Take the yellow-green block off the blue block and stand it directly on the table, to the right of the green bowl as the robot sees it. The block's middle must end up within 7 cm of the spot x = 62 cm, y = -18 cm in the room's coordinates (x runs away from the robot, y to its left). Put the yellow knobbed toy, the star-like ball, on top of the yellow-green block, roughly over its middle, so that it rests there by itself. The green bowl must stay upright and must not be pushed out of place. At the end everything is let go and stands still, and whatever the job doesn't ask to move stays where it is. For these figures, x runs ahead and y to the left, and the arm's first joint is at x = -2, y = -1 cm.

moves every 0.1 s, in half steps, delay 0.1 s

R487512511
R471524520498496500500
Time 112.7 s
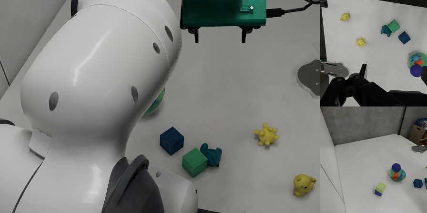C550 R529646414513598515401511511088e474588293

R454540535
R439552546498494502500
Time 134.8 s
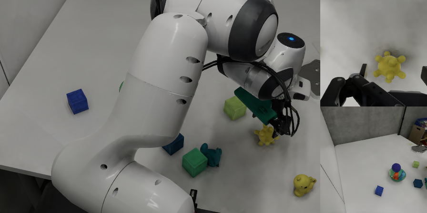C550 R578760448500600499448500586088e520611391

hold
hold
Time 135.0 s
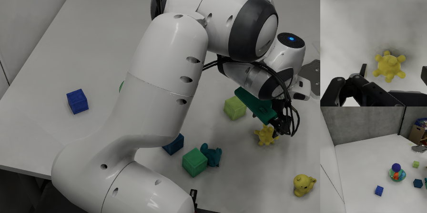C550 R578760448500600499448500586088e520611391

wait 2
R502514504
R506530508
R506550508
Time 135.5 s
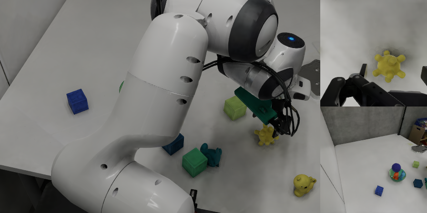C550 R578760448500600499448500586088e520612392

R506560508
R504556508
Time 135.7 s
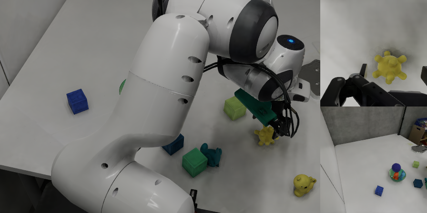C550 R579763448500600499448501586088e521614393

R502550508
R503542510
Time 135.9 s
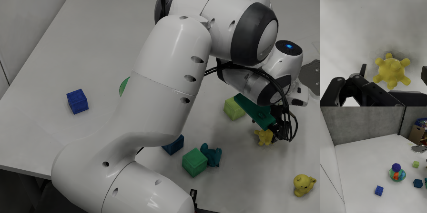C550 R579768448500600498448502586088e522617394

R501534510
R500528508
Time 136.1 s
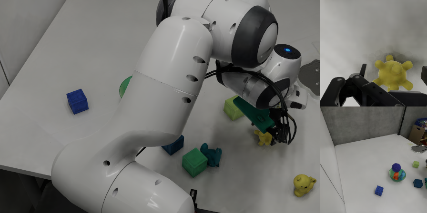C550 R579771448501600498448502586088e522619396

R500518508
R498516504
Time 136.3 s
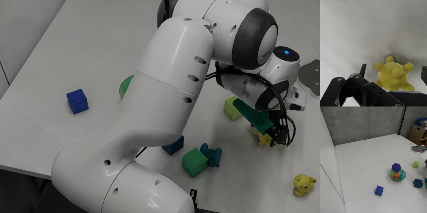C550 R579773448501600498448502586088e523621396

R498516502
R496518500
